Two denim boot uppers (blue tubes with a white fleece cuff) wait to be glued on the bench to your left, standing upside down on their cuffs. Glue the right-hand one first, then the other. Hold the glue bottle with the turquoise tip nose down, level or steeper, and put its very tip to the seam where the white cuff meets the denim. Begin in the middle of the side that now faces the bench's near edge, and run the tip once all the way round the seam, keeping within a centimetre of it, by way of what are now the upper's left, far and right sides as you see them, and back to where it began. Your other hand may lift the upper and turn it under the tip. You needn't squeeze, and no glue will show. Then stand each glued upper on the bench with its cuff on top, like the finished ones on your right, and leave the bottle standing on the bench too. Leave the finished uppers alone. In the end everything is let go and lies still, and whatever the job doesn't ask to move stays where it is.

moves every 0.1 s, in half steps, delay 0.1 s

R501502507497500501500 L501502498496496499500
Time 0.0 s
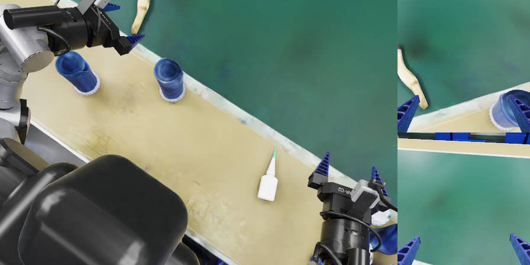C576 R587687283531528591595500468104e537696172 L457688371562558552563502423103e379690307

R502502512493500501500 L503502499493494497500
R505510536478500506500 L509506495475480488500
R509518558464500509500 L512510492458466481500
R503524572450498512500 L517516490445450476500e521482532
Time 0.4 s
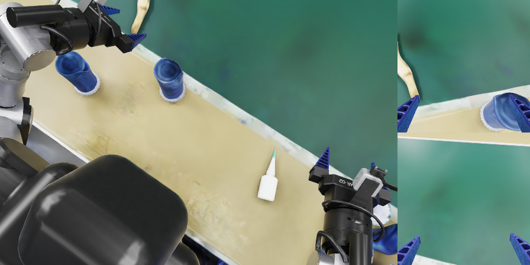C576 R588690287530540586594500467104e545692178 L458690370560562551572488431103e381689309

R498534575439496517500 L520518489436440472500e520476536
R487542559435496517500 L519522486435434474500
R475550542435498517500 L520520487437430475500
R458562520434498519500 L523518486439428475500e538486528
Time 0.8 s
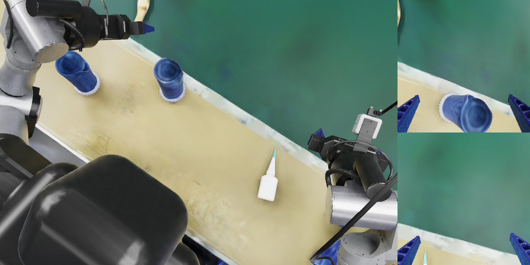C576 R585700300521580556595497469104e566674207 L461694367549575545585448494103e388686316

R448566507434498519500e504432623 L523518486441426476500e530482527
R433576484436496519500e491446602 L519520486445424480500
R426582464434498519500 L520520487447420481500
R411592443435498521500 L520520487450418484500e506458528
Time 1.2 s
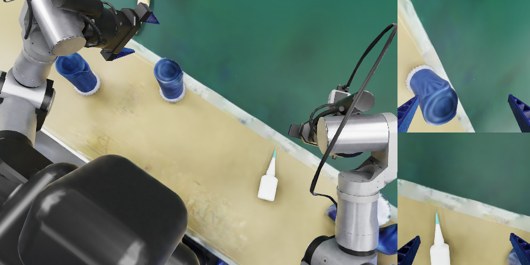C576 R574713298508598520596497473104e566664228 L465698365540584538563445554103e394684321

R405592431438498520500 L519522486451416487500e503454529
R426576431449498514500 L519522486455412488500
R443558444464498509500 L519520486459412490500
R470532468481500505500 L519520486462410493500e524454527
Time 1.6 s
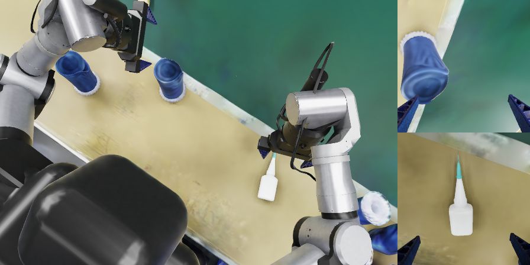C576 R556730285495598481597500475104e561662240 L469702362528592529507468595103e397676326

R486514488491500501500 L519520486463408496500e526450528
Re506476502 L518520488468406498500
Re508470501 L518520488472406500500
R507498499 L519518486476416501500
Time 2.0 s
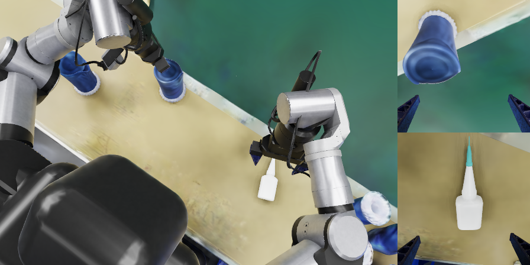C576 R553733283493597475597500475104e560661242 L473707359513597518434495575103e405667331

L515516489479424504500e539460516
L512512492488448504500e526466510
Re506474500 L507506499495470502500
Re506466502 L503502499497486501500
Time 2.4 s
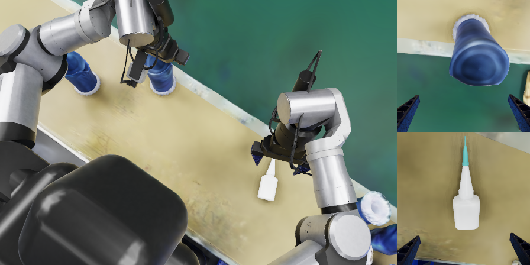C576 R553733283493596475597500475104e560659242 L475710357506599512411500545103e410662333

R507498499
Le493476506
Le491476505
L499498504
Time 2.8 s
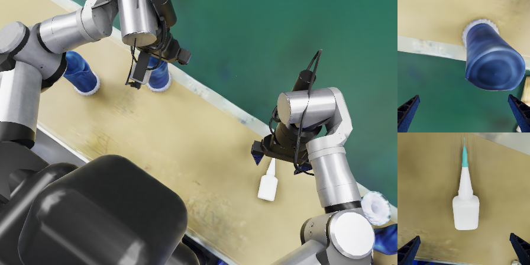C576 R553732283494597475597499475104e561656242 L475710356505599511409500541103e411660334

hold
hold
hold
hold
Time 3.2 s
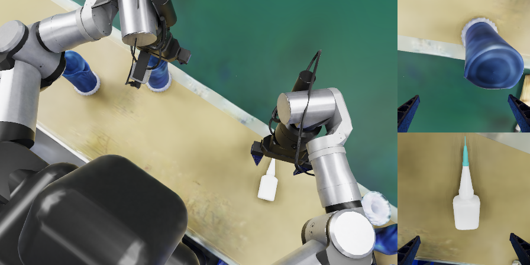C576 R553733282494596474597500475104e561655242 L475710357505599511409500542103e410660334

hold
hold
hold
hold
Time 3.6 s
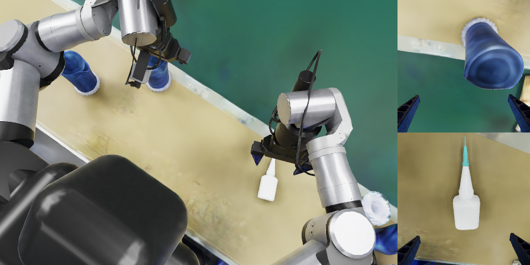C576 R553733282494597475597500475104e561655242 L475710357505599511409500541103e410659334

R501504498502500501484 L497500501
R501510496502500501484 L495500502
R502532486499500502490 L483500504499498502500
R502552479e504508489 L474500505497496501500e471468503
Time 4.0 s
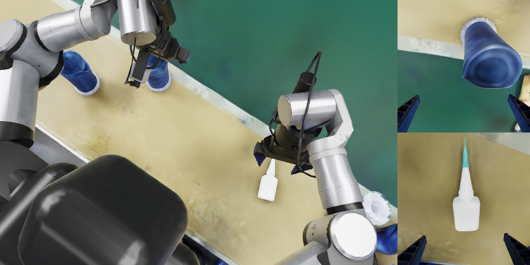C576 R553735282493597476597500475089e562656241 L474709357505599511409500541103e408658334

R498574467e506516485 L467504506e462464502
R497582464 L462504513499496502500
R493578465 L470520505
R492566471 L475534503
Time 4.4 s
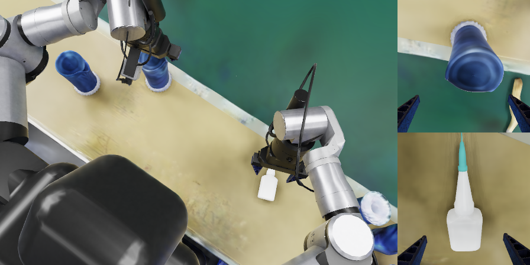C576 R553748277493597476597500475089e562659238 L468710359504599510408500538103e403654334

R494540483 L487550501e480506496
R496522490 L493562501e489510496
R497510497 L494560498
R497506497 L495552496
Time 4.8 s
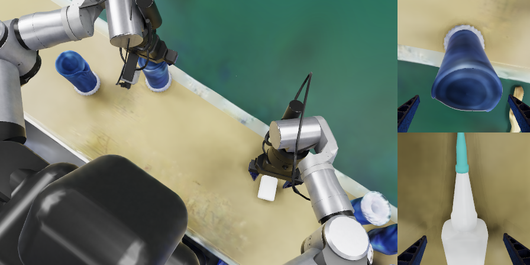C576 R552755274493597475597501475089e562663237 L466721359504599510407500538103e400656333

R499504497 L499534497
R499504497 L499522497
R499504497 L500510500
L498506499
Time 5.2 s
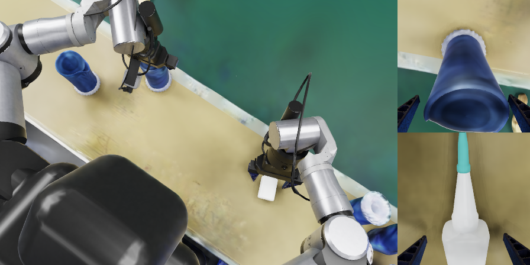C576 R552755274493597475597500475089e562663237 L466726359504599510408500538103e399659333

hold
hold
R500500500500500500460 L498502499500500500460
R500500500500500500460 L500502500500500500460
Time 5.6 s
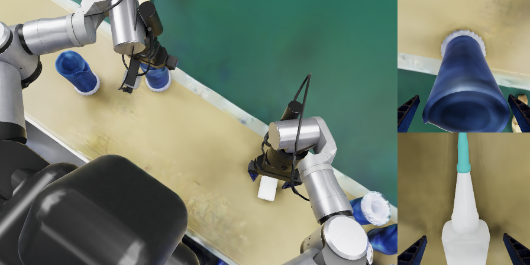C576 R552756274493597475597500475076e562663237 L466726359504599510407500538090e399659333

R500500500500500500460 L500500500500500500460
R500500500500500500460 L501500498500500500460
R500498500500500500460 L501498498500500500460
R500498500500500500460 L500498500500500500460
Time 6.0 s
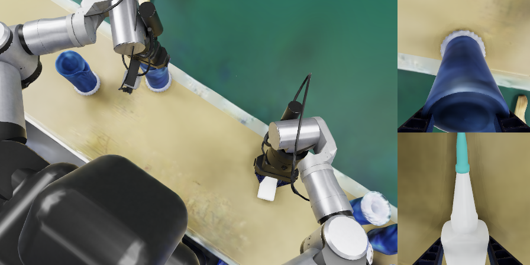C576 R552756274493597475597500475048e562663237 L466726359504599510407500538058e399659333

R500494500500500500460 L500494500500500500460
R500490500 L500488500500500500460
R500470500 L501466498500502500490
R499452504 L502444501500504500490
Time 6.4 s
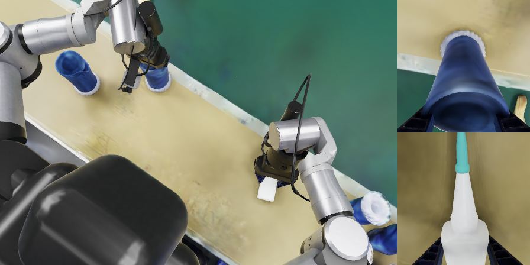C576 R552754273493596474597500475048e563662236 L465724359503600509408500538058e399657333

R482434519508506507490 L504438501501526498490
R466424525513514516490 L503442499499546497490
R446426538519522523490 L500460494498570495490
R432432546521528528490 L501472492499588493490
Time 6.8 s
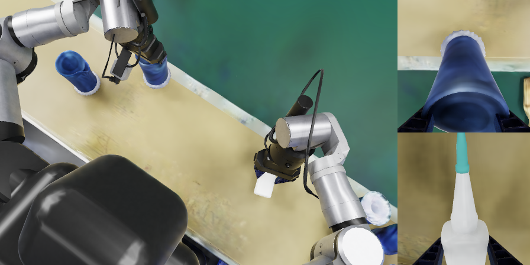C576 R545740278481597483593512465048e566657232 L466713358508599506426502568058e397653333

R421440550521530534490 L497482490499594491490
R422444548520530536490 L499484491500596489490
R420446548519530538490 L499486493503596486490
R420446548518530540490 L500486494505596483490
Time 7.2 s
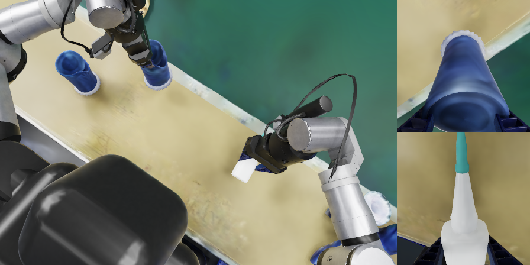C576 R528728288455589504576541450048e568657226 L466710355517598497492504600058e393651332

R420446548517528539490 L499486491507594481490
R420446548514528540490 L499484491510594480490
R420444548513526542490 L499484491513594477490
R421446546512526544490e492550477 L499484491514594476490
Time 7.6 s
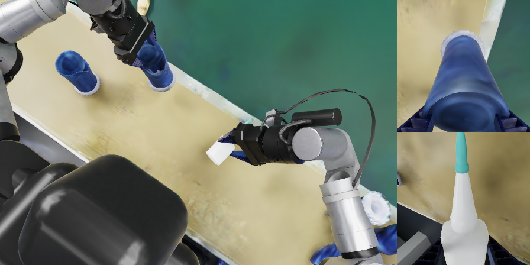C576 R514718297436574522553563443048e569661222 L467707353525596490554495584058e391652331

R421446546512524544490e486558481 L500486489517594474490
R419444547512524546490 L500486489518592471490
R415444550511522548490 L500486489519590469490
R411444548511520548490 L500486489522590468490
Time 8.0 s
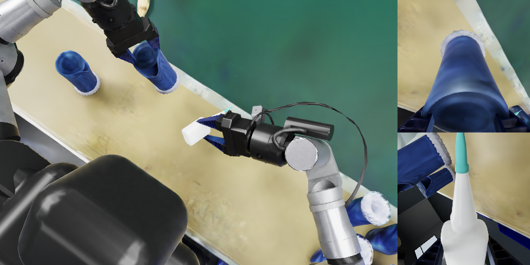C576 R497707308422548541519580442048e566672219 L467704351534592481592471527059e390653331

R413454551509516542490 L503484488525590465490e496496499
R413462551507512537490 L501484487526588463490e494494500
R429480542504508523490 L499486493524574467490
R444496531501504513490 L500486494523562470490
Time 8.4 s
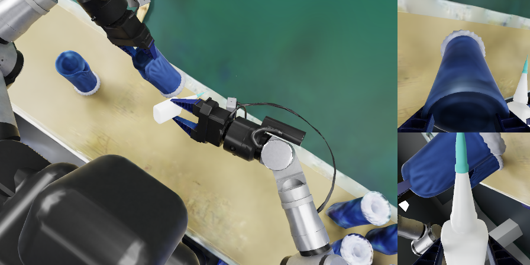C576 R479699318417522552490584447048e558684221 L467701348542586473576450459059e390654331

R466502521e475522520 L500494496515538480490
R480500513 L500496496506520490490
R495498507 L499498497501508496490e497488501
Le497488501
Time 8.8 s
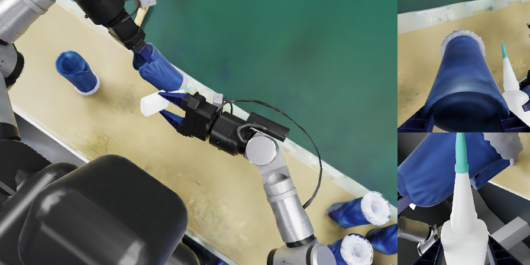C576 R473699322417519553485584447048e554688225 L467700347545584469556446437059e389655331

hold
hold
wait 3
L502500501503504499490
L502500501506508496490
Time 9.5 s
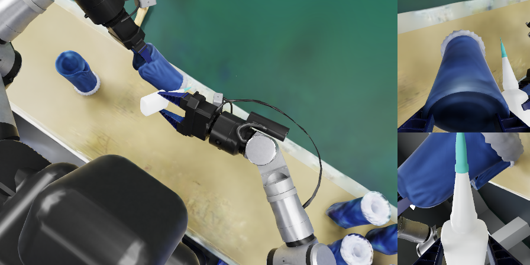C576 R473699322417519553486584447048e554688225 L467699347546584469555446436058e389654331

L500500500519530490490
L500502500533548483490
L501500498545566479490e484492496
L499500497553578476490e481490494
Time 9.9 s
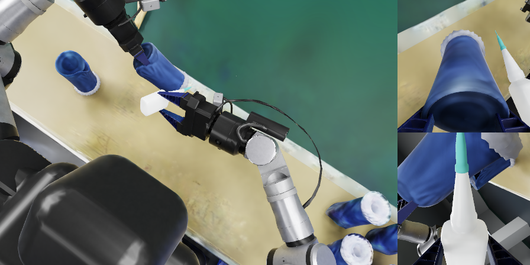C576 R473699322417519553486584447048e554688225 L467699348546585473525458412059e388654330

L498500499555584477490
L498502499554584479490
L501502498549572481490
L501502498541562484490
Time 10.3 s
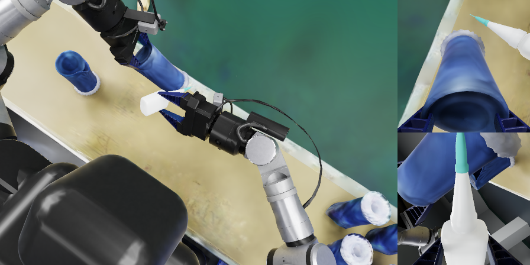C576 R473699322417519553486584447048e554688225 L467699348545587478470492405059e385653329

L499502497527540492490
L498500499514520497490
L498500499507510499490
hold
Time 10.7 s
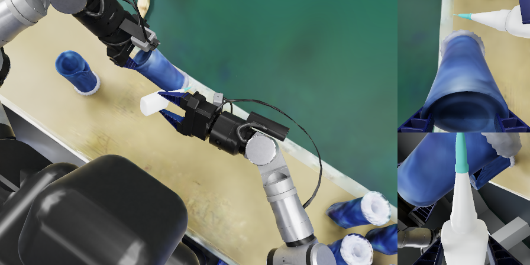C576 R473699322417519553486584447048e554688225 L467699348545587482447510416059e383653328

hold
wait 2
R494500498
R491500496
R477500488500498500490
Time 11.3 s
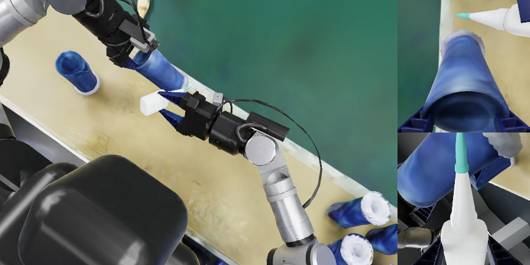C576 R472699322417519553485584447048e554688225 L467699348545587482447510416058e383653328

R468502483499496502490
R467506487
R469512496
R476518505
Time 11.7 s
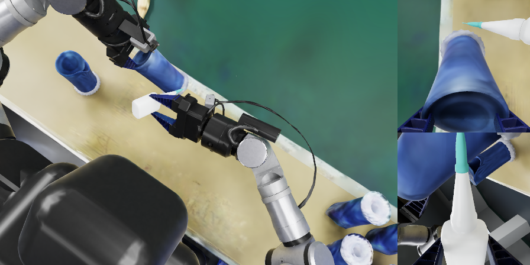C576 R466699320416518551486584447048e552689226 L467699348545587482447510416058e383653328

R483520510
R493514508
R497508503
R497504501 L500500500497496503490
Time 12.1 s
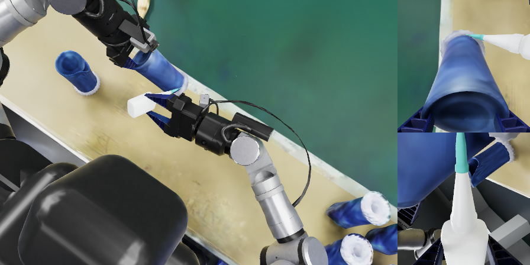C576 R464702322416518551485583447048e550690227 L467699348545587482447510416058e383653328

L500500500492490503490e507508503
R496502499 L502500501487480506490
R497502497 L502500501482472508490
R494502498 L500500500474462511490
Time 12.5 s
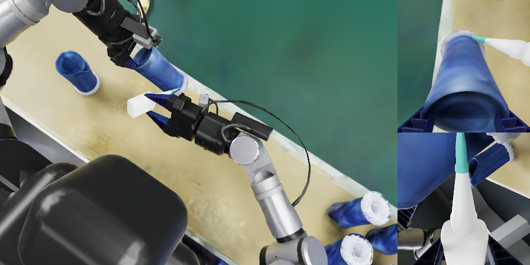C576 R464702322416518551486583447048e550691228 L467700348544588481456503410058e384654329

R494502498 L501500498469454513490
R493504497 L500498500469450513490
R493504495500502500490 L503498499466450514490
R491504494 L501500498466450514490
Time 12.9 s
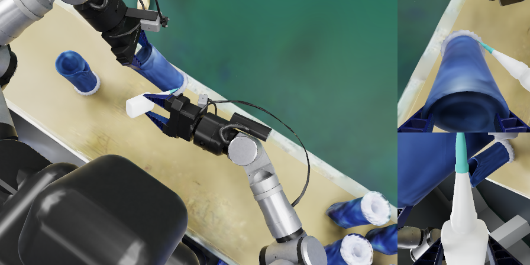C576 R463702322416518552486584447048e550691228 L467700348543587477489479403058e387653330

R492506493 L503500499466448514490e507486505
R494506493 L500498500466448514490e505484504
R494506493 L499498504468448515490
R495506496 L500500500468448515490
